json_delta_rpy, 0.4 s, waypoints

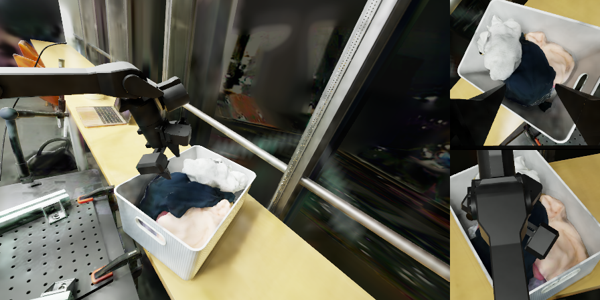R 481 -12 229, 42 -12 -90, -60 -78 -18, 86. Camera 292 -401 545, 61 63 -48, 78 -58 22

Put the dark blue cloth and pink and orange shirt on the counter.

{"arm": {"position": {"x": 7.8, "y": -0.6, "z": -2.0}, "rotation": {"roll": 0.8, "pitch": 1.2, "yaw": -2.1}}}
